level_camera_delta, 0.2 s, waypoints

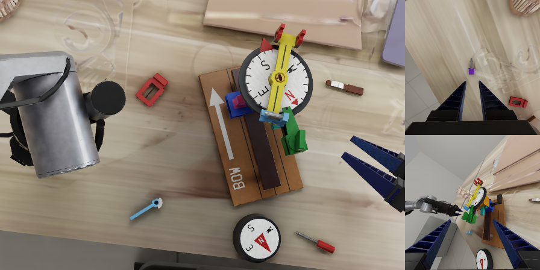R 294 656 94, -77 20 61, 48 80 35, 102. L -155 777 134, -26 96 13, 51 2 86, 33. Camera 847, 12 98 16, 99 -12 0

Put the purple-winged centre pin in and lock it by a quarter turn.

R500500500500500500501 L495504498500499501499
